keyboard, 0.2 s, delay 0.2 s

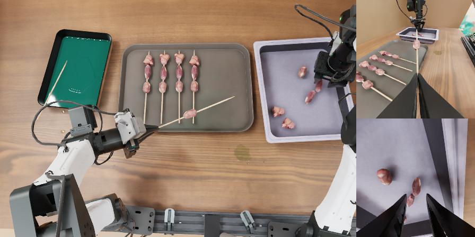R 394 833 371, -1 100 -8, 93 -2 -36, 38. L -97 777 215, 88 34 33, 36 -1 -93, 3. Camera 880, -4 95 30, 100 4 0

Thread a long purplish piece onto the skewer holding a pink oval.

R> f7 s1 x1 L> x3
